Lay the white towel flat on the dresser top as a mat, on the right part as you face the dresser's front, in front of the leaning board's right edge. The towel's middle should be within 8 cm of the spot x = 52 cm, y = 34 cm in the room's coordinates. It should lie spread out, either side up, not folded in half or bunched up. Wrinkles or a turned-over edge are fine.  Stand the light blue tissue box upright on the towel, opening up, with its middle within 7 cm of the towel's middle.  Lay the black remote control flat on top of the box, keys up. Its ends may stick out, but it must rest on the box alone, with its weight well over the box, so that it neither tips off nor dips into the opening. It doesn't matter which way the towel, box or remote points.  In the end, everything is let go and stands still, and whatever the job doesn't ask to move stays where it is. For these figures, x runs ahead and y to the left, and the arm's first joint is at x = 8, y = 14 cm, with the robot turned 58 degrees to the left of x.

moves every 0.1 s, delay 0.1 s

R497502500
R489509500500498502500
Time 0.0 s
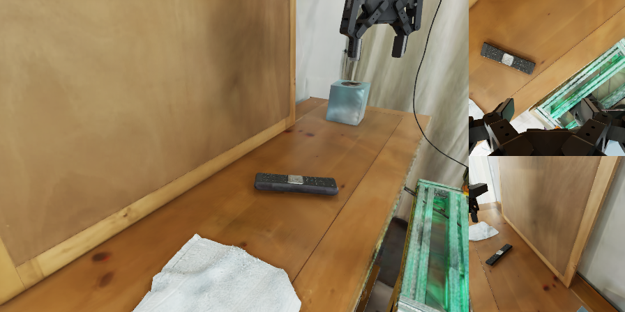C526 R565520390504600496597497525085

R476519500500495504500
R464530498499492507500
R454539494499489509500
R447546487498487510500
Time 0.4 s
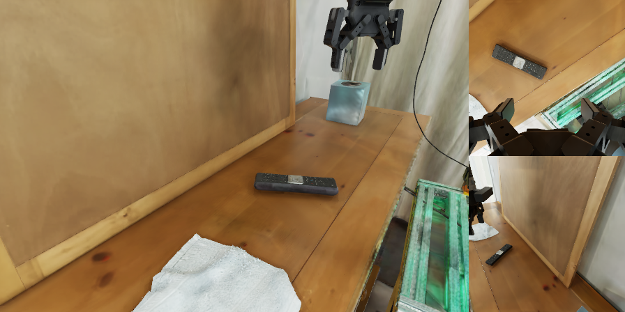C526 R553529390496600496594505533085

R442552479498486511500
R441556470497485512500
R443558461497484513500
R448557452496483513500
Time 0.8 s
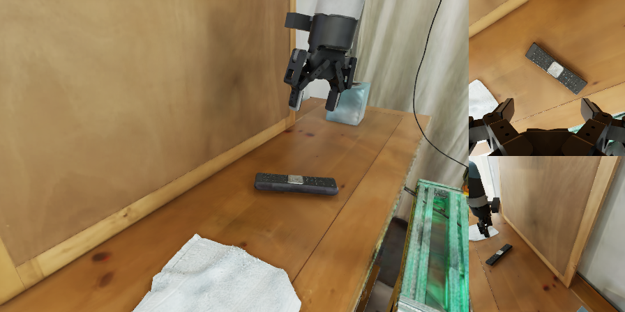C526 R532548381481598492584520550085

R455555445496483512500
R463551440496483512500
R471546438496483511500
R480541439496485510500
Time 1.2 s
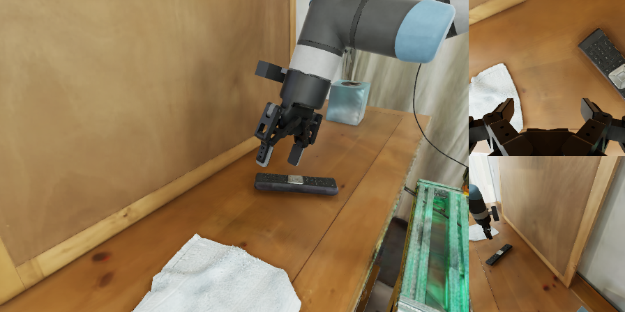C526 R517564364469594484569533564085

R487535444496487508500
R494528452496489506500
R498521463497491505500
R501514476498494503500
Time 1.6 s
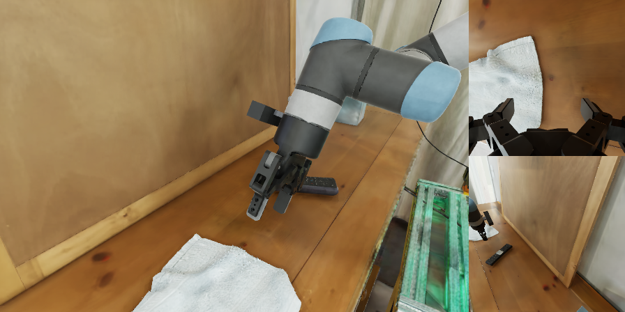C526 R512575345463589475554543573085

R501507489
R502504496
R502503498
R502503498
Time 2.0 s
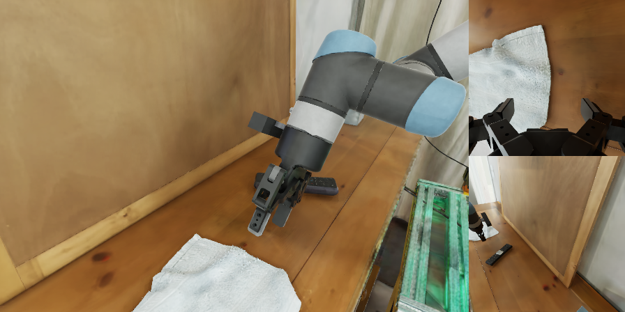C526 R512578341462588473550545574085

R501502498
R501502498
R501502499
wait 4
R501505497500500500460
R501509494500500500460
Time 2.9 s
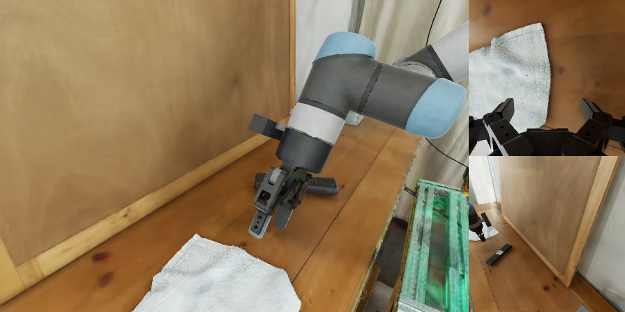C526 R512578340462588472550545574085

R501507495500500500460
R499507497500500500460
R498508497500500500471
R498508497500500500479
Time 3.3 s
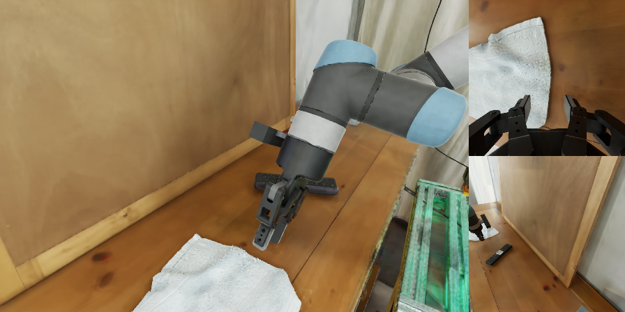C526 R512582338462588472550545574033

R498507497500500500491
R498507498
R497508498
R498505499
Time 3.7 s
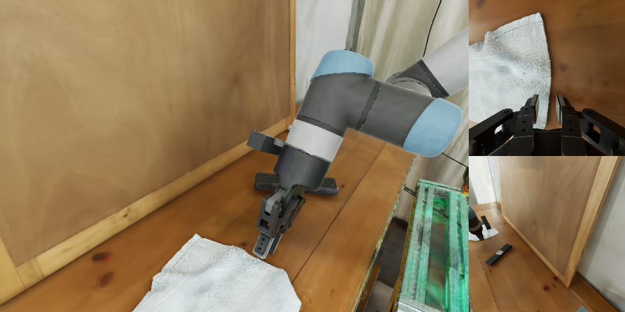C526 R511584337462588472550545574024

R499502499500500500476
R500500500500500500476
R500500500500500500477
R500500500501500500492
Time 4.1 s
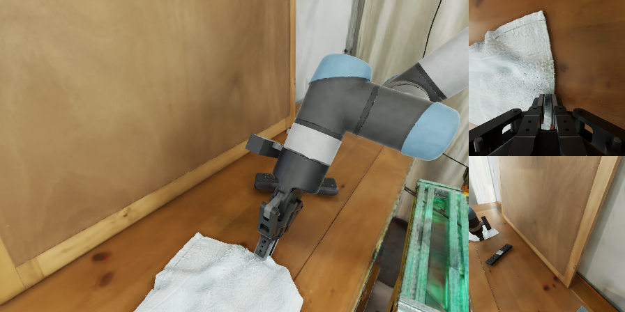C526 R511585337462588472550545574008

R500496500501500500493
R500492501500500500493
R500489502
R501488503
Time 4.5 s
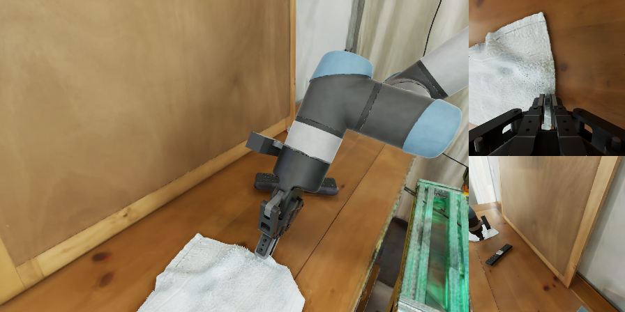C526 R511583337462588471550545574008

R502488505
R502488506
R501492505
R499495503
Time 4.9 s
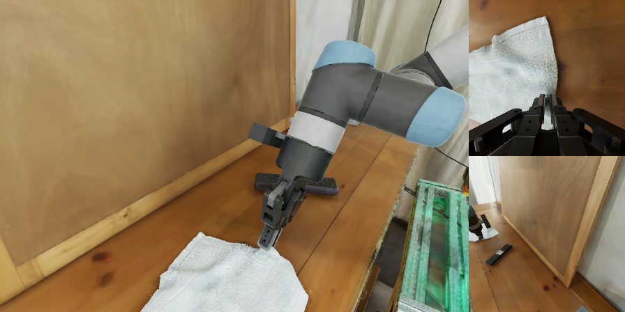C526 R512580338463588471550545574008

R498497501
R498497501
R499498501
R499498501
R499498501
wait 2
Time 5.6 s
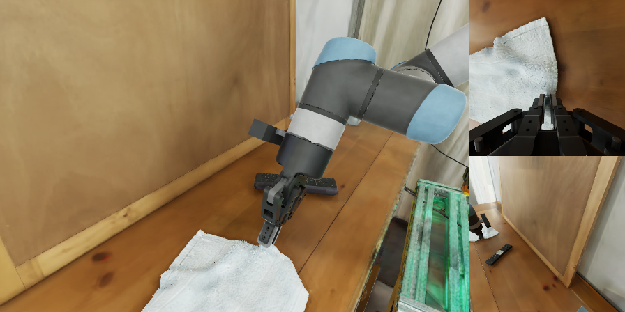C526 R512579339462588472550545574007

hold
hold
R503498511501501499493
R510494538503505498493
R523489570506510496493
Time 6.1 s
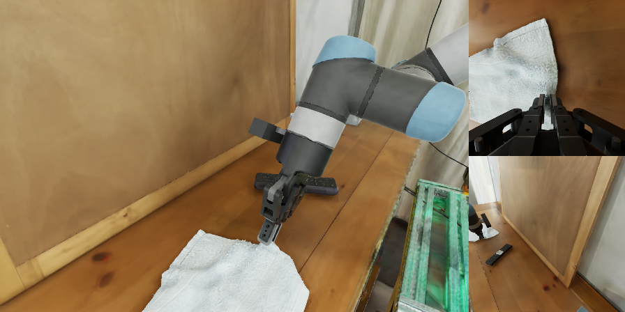C526 R513579341462589473551544574007

R537485591507514495493
R548484591507515494493
R549486577505514494493
R537491549503509496493
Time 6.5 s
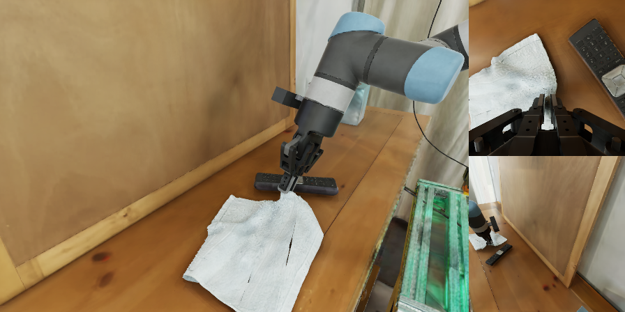C526 R527574371465593486565535567008

R518497522501504498493
R505500505
hold
hold
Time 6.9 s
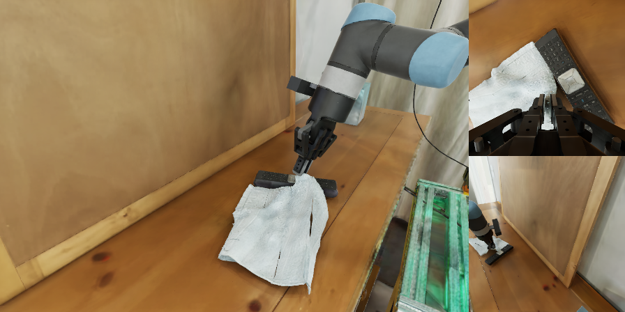C526 R533572380466594489570533564008

hold
R502501508501501499493
R508502531503503498493
R519504564505506497493
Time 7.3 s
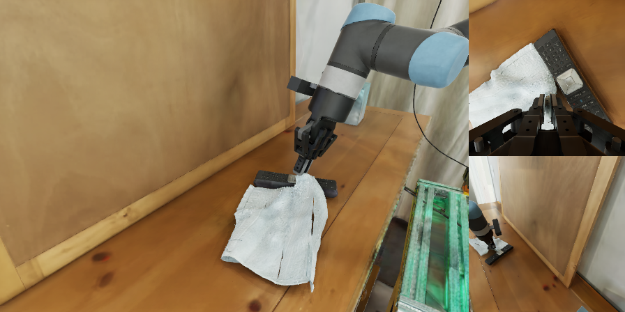C526 R534572382467594490571531563008

R535506595507509495492
R553507615508511493492
R573509624509512491492
R592510622508512489492
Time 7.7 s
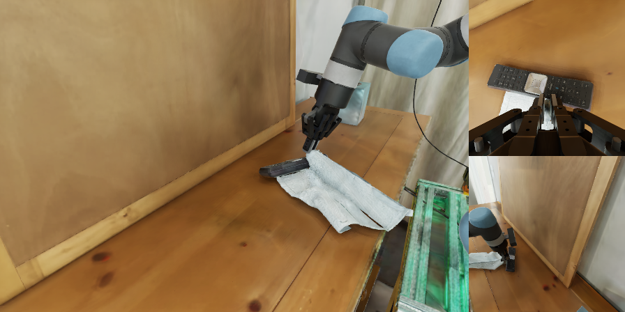C526 R549574416473596502579521557008

R607511611506513489492
R612511593504512489492
R606511572502510490492
R587509550501507492495
